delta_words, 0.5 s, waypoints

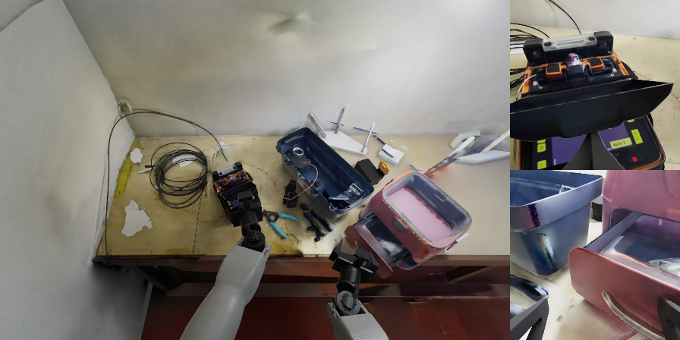R 326 830 282, 42 25 87, 90 0 -44, 89. L -50 806 450, -22 34 92, 97 1 23, 0. Base. Head 0 54. Camera 913, -1 81 59, 100 1 0

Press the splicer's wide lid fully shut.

R right 53 away 29 close 1 L left 10 up 30 away 18 tipnear 4 tipright 1 B500500500
